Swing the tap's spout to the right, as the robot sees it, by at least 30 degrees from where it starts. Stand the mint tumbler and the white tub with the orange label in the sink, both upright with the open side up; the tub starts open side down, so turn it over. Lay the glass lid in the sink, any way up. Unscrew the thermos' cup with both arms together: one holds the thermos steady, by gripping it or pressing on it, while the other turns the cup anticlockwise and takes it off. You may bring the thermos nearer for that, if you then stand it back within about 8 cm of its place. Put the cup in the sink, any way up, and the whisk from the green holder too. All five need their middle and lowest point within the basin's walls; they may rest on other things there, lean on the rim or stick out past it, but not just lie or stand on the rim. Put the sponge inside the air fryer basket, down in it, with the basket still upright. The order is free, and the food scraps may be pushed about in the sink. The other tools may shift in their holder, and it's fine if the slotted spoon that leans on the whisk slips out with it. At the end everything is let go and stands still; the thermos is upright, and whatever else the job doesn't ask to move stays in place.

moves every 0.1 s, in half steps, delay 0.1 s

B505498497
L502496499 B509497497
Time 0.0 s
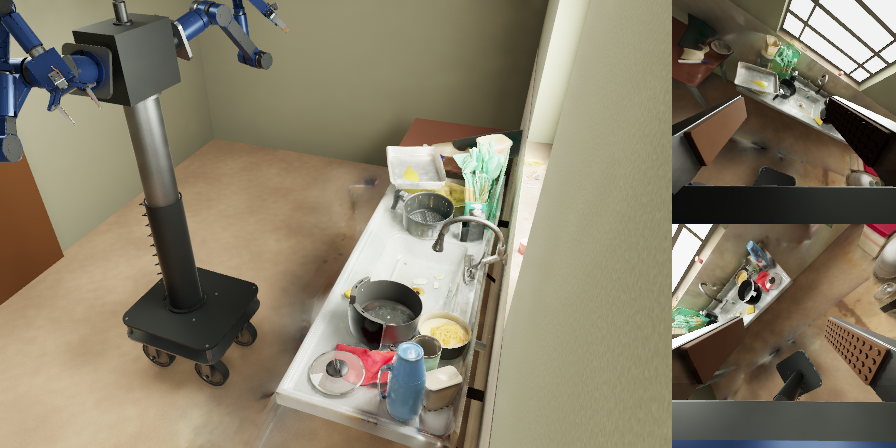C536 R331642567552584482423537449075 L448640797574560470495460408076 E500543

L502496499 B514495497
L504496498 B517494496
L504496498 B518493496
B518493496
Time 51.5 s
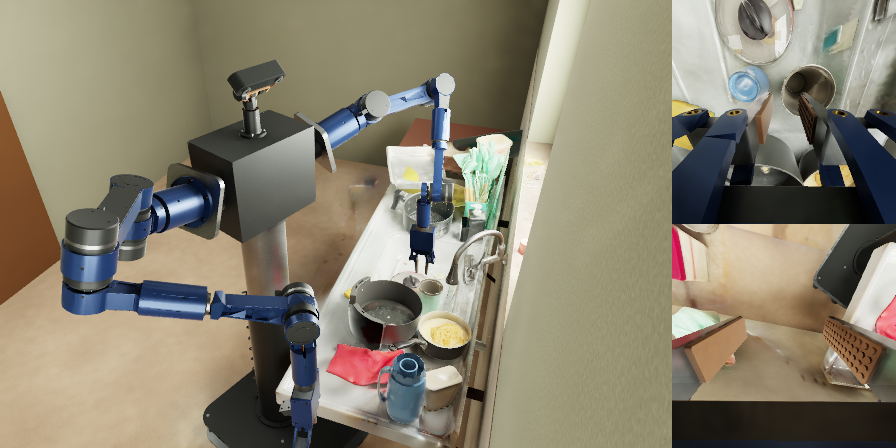C536 R481755402500600500517500599073 L574799603505600499594495465028 E500543

L480378501502498509509
L477378501504498507506
L490430498
L503480497
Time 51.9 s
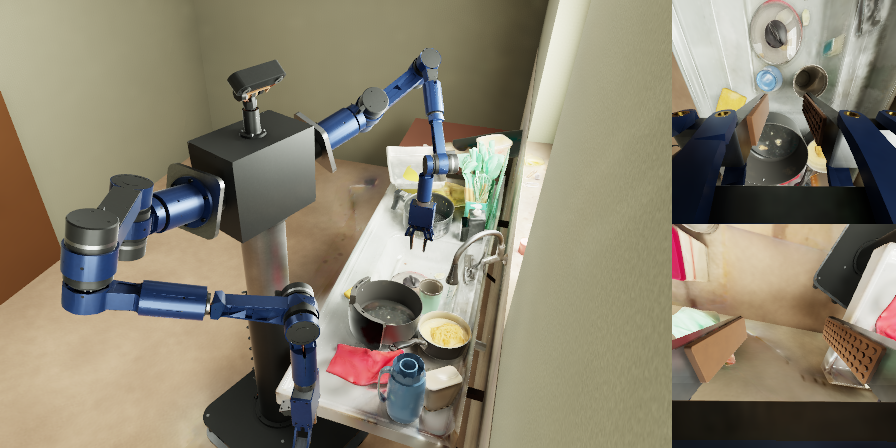C536 R482755402500600500516500599073 L570777604500600501594501466036 E500543

L502498499
hold
B499505503
B498510507
B497514510
B497518512
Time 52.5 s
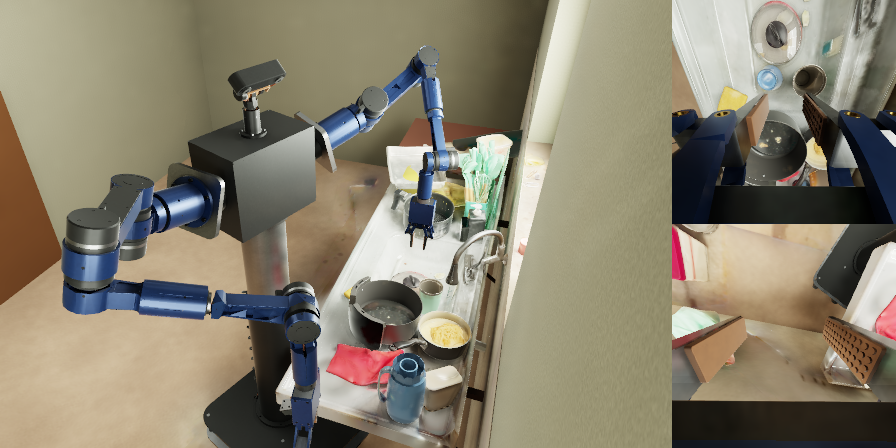C536 R483755404500600500516500599073 L570777606500600501594500467036 E500543

B497519513
B497519514
B497519514
B497519514
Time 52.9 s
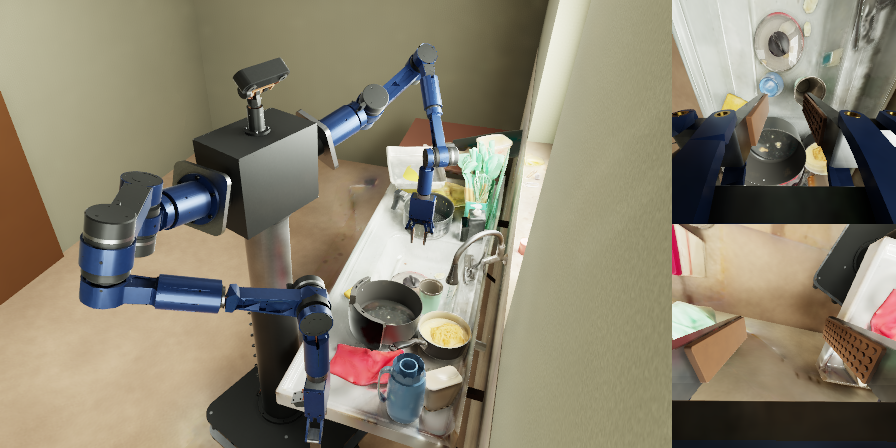C536 R489755408500600500514500599073 L571777612500600501595500469036 E500543

B497519514
B497519514
B497518514
B497518514
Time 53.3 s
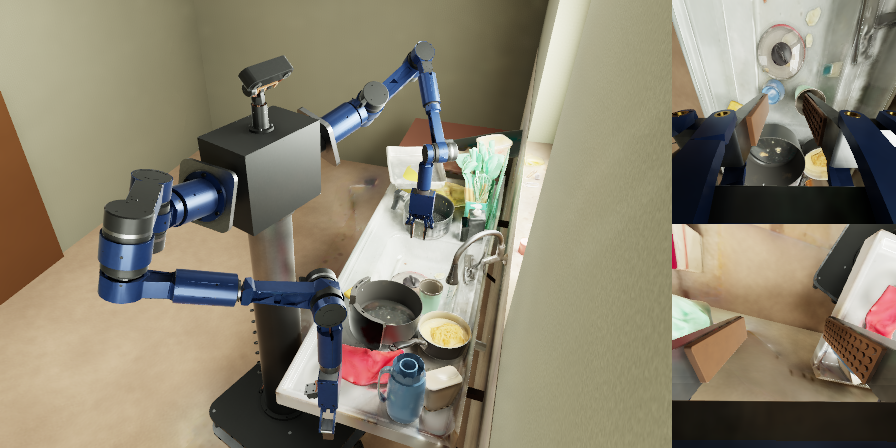C536 R495755414500600500511500599073 L572777620500600501596500471036 E500543

B497518515
B497519514
B497519514
B497519514
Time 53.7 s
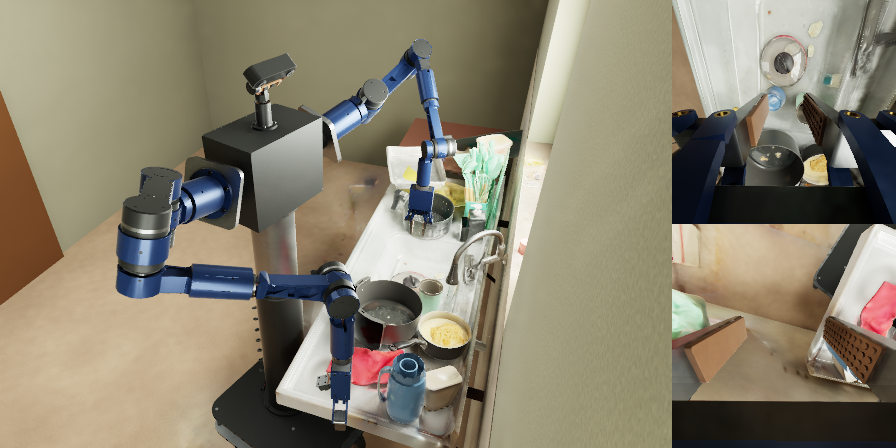C536 R501755419500600500508500600073 L572777627500600501597500474036 E500543

B497519514
B497519515
B497519514
B497519514
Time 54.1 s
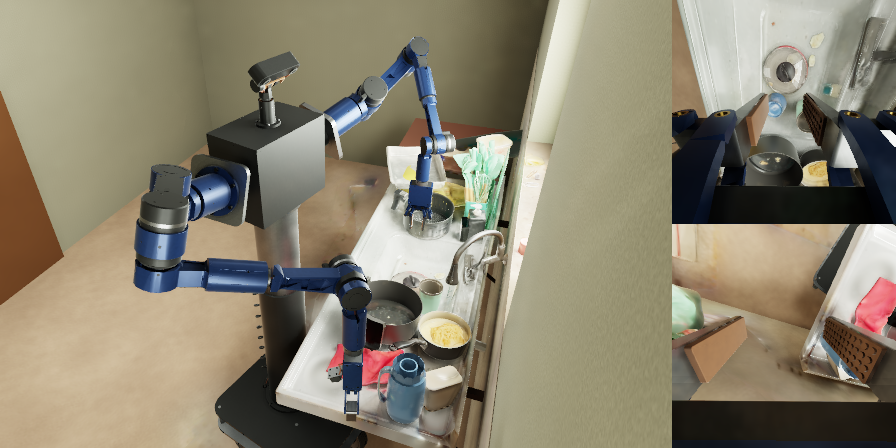C536 R507755425500600500506500600073 L573777635500600501597500476036 E500543

B497519514
B498519514
B498519514
B498519514
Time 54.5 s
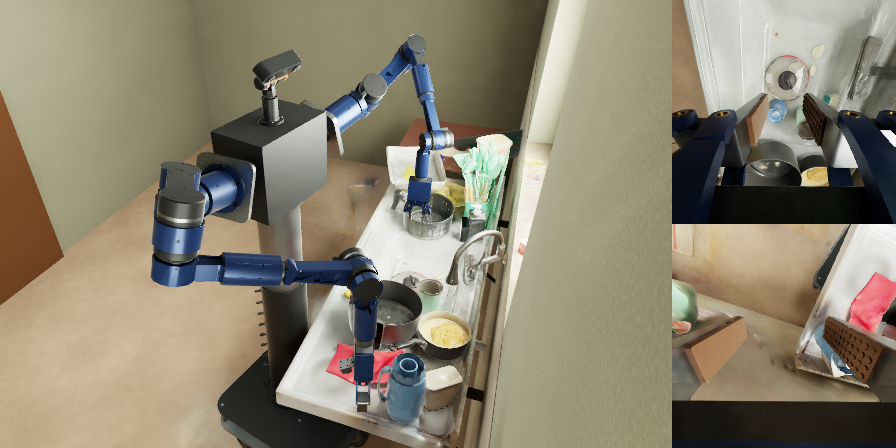C536 R513755430500600500503500600073 L573777642500600501598500479036 E500543

B497518514
B497518515
B497518515
B497519514
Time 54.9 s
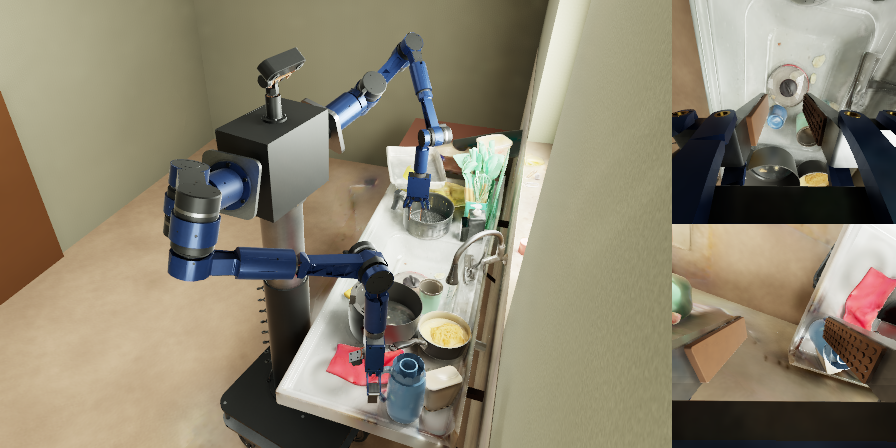C536 R518755436500600500500500600073 L573777649500600501598500482036 E500543

B497519514
B496519514
B496519514
B496519514
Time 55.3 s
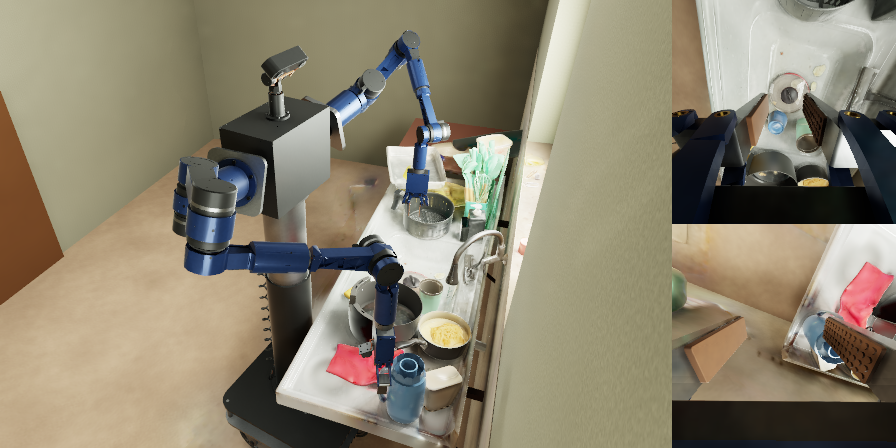C536 R525755443500600500497500600073 L573777658500600500599500485036 E500543

B496519514
B496518514
B496518514
B496518514
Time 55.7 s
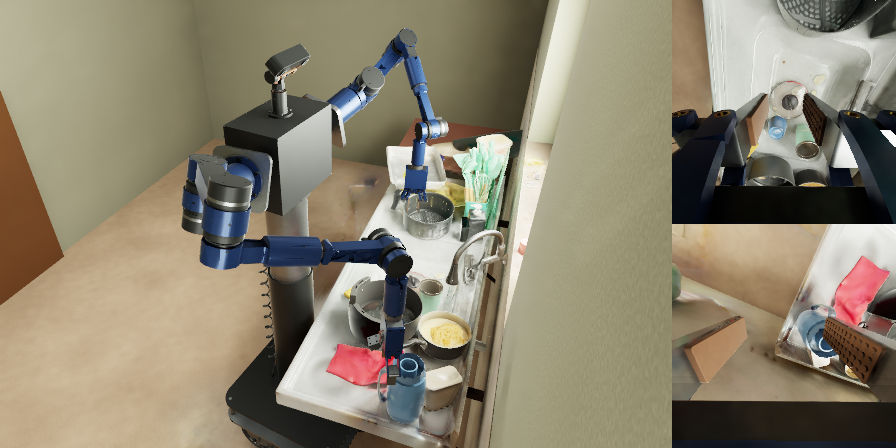C536 R529755449500600500495500600073 L572777664500600500599500487036 E500543

B496519514
B496519514
B496519514
B495519515
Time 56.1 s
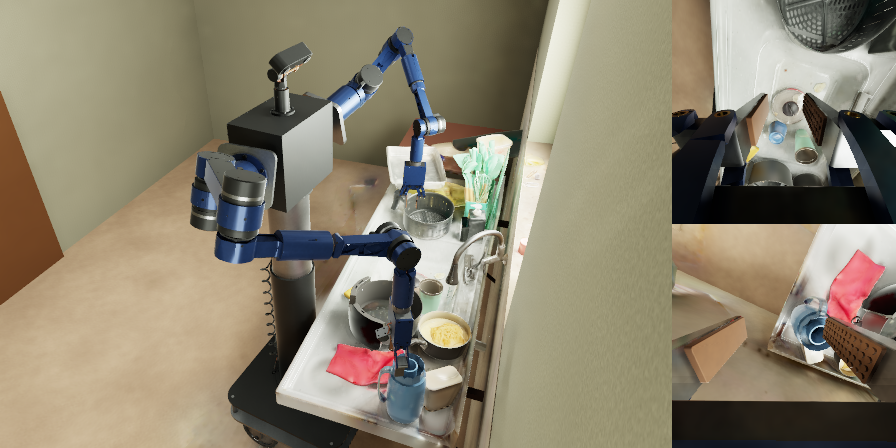C536 R535755456500600500492500600073 L572777673500600500599500490036 E500543

B495518515
B495518514
B496518514
B496518514
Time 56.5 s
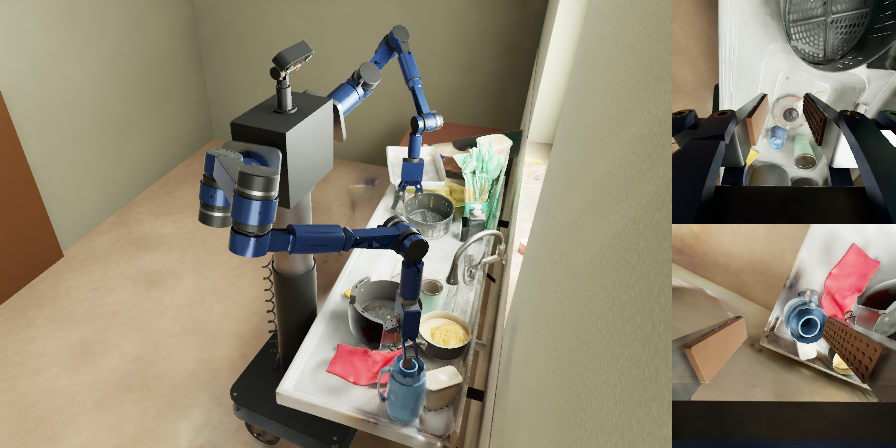C536 R539755461500600500490500599073 L571777679500600500600500492036 E500543

B496519514
B496519514
B495519514
B495519514
